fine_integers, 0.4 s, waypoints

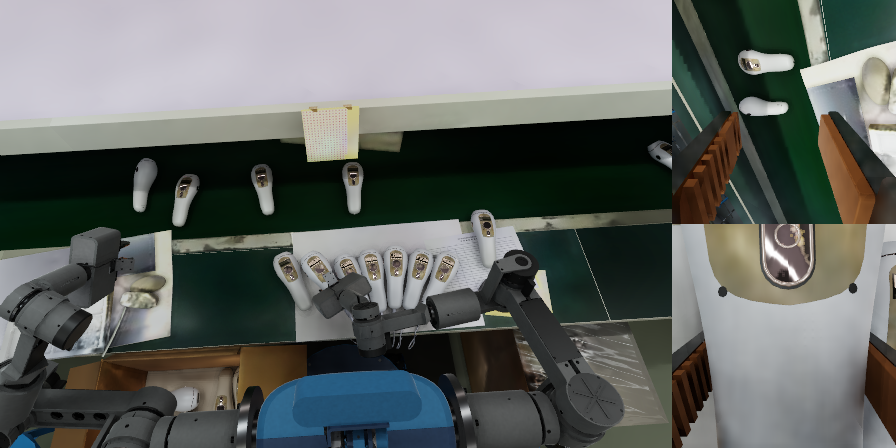R 350 32 94, 46 26 -85, 49 -87 0, 51. L 377 486 360, 61 2 -79, -77 27 -58, 32. Camera 22 14 1124, 46 -1 -89, -6 -100 -2
35011,3214,9439,-28020,-7328,-7948,5065,37743,48566,35952,-15510,20355,-4991,3203

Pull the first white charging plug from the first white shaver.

35228,2728,9652,-28237,-6846,-7925,884,37733,48566,35954,-15511,20353,-4987,3068
